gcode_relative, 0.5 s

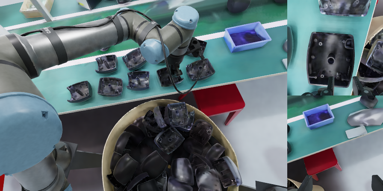R 373 -527 446, 51 3 -86, 1 -100 -4, 87. L 472 5 119, -2 7 -100, -85 -52 -2, 32. Camera 76 -7 766, 37 16 -91, 19 -98 -10

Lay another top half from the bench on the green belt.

T2 G91 G1 X-4.7 Y-14.0 Z-10.5 A0.0 B0.0 C-0.3 S31.5
